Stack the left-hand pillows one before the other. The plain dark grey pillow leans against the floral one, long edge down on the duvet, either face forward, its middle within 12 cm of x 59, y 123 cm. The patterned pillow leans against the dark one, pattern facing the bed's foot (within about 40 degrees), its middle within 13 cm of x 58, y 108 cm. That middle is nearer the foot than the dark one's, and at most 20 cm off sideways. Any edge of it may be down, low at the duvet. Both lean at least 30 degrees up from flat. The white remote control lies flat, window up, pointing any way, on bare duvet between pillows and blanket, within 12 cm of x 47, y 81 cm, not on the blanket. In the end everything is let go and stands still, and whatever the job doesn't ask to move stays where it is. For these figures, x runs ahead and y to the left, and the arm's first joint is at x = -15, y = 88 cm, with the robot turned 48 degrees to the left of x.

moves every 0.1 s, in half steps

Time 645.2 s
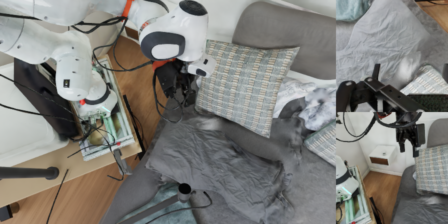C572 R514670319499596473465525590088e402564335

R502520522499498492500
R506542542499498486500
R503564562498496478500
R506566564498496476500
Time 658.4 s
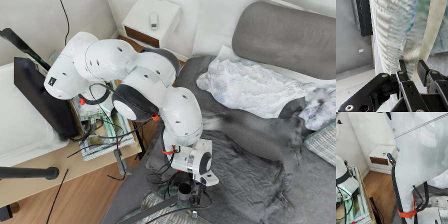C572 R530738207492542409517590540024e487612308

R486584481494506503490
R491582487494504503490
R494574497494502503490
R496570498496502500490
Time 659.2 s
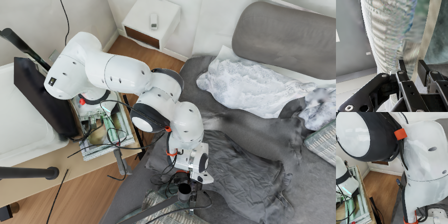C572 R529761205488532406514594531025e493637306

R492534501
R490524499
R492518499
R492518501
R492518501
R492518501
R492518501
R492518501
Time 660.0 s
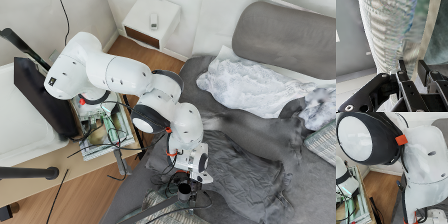C572 R528763204488532406514594530025e493639306

R492518501502502500532
R492518501502502500532
R492518501502502500532
R504510502502500500523
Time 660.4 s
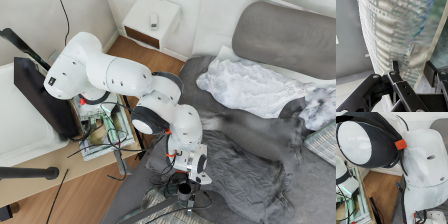C572 R527765204487533407514594531047e492640305

R508502505500498500515
R502502504500500500505
R496502502
hold
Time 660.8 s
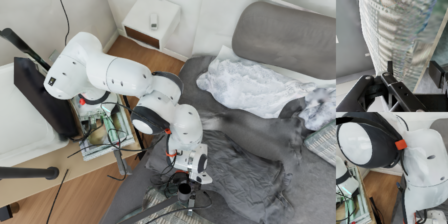C572 R527765204487533407514594531056e493640306

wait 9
R504488518
R505474538500498500500
R507458560502496500500
R506452566
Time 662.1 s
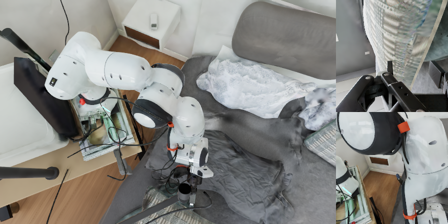C572 R529759213488534407514594532056e494633310

R504450572502494502500
R505448578502492502500
R504444590502488502508
R504440592504486502508
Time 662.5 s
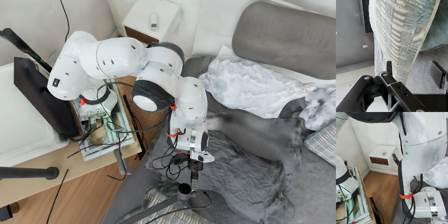C572 R531750227493535406511593534058e494620318

R500444594504486500510
R498448595502486500500
R494460597500486502506
R489470601500486502500
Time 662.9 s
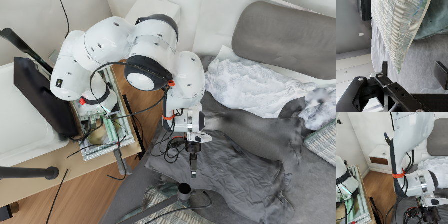C572 R531740250503537407506593537070e490605329

R481482602498486500500
R475490603498488500500
R471502603496488500500
R471506605496488500500
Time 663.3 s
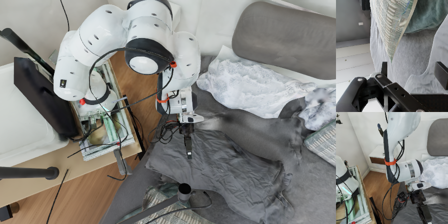C572 R526739271512535407502594535070e488601339

R467508605494488501500
R465510607494488501500
R467510605494488501500
R467514605496488500500
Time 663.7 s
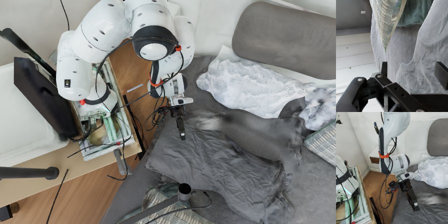C572 R519742294520531407498595532070e488602351

R467512603496488500500
R467512603494488501500
R467514603494488501500e496526571
R467518605494490501500
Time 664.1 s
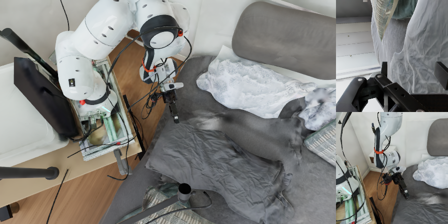C572 R512745315528528408495596528070e488606363

R469522603494490501500
R470526599494490501500
R470540589492490499500
R469546583492490499500
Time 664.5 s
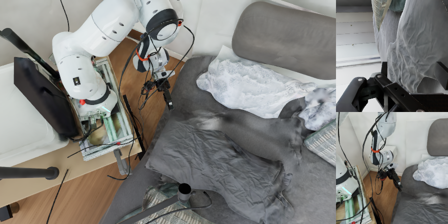C572 R505751335536524410493597523070e486616377

R472558573492492499500
R477562562492494499500
R486560541494496501500
R488558529494496501500
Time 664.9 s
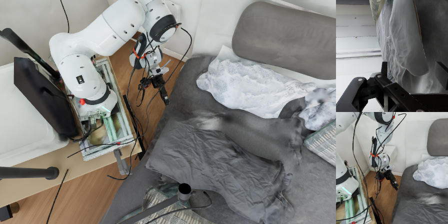C572 R500763346540519411492598517070e485632387

R495548512
R501544506
R502524502
R504508502e495506508
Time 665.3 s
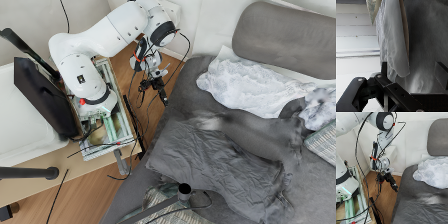C572 R499770347541518410492598516070e485640389

R504498504e493496509
hold
hold
hold
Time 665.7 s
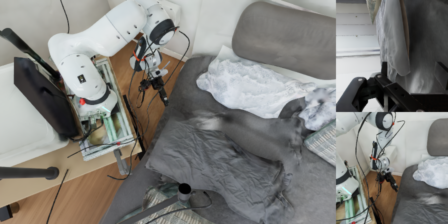C572 R499770348541518410492598516070e484640390

hold
hold
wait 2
R507504485500498500500
R514508471
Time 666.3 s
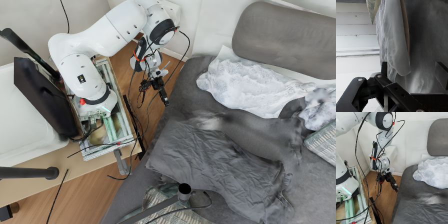C572 R500770347541518411492598516070e484640390

R520514454500498500493
R522518452500500500493
R522518450500500500492
R522516450
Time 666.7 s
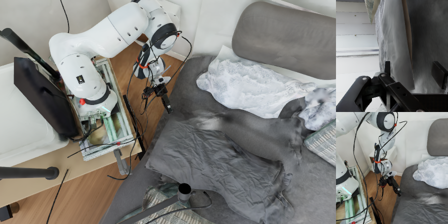C572 R505773336541518411491598516062e487641386

R522514456500500498495
R519512460
R514510473
R510508479
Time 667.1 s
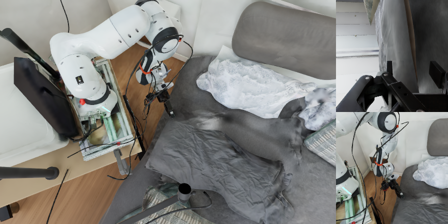C572 R508774328542518411492598516058e489643383

R505504492
R502504498
R500502502500500500460
R500502502500500500460
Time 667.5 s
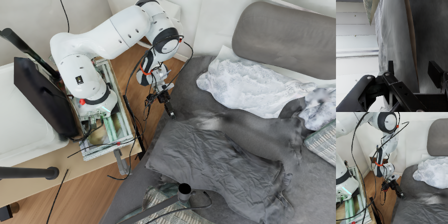C572 R509775327541518411492598516049e489643382

R500502500500500500460
R500502500500500500460
R500502500500500500466
R500504500500500500474
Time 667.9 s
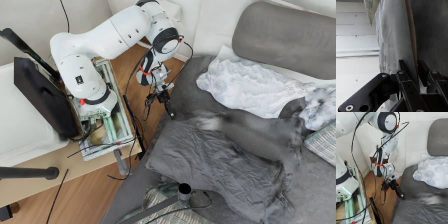C572 R509775327542517411492598515024e489643382

R500504500500500500476
R500504500500500500477
R500502500500500500478
R500504500500500500478
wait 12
R502492500
R502480498502500502490
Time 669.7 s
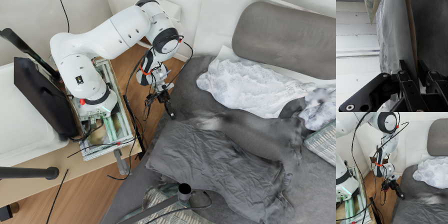C572 R509774327542517411492599515023e489643383

R504460496502500504490
R505446494
R505436494500498504490
R503432494501498506490
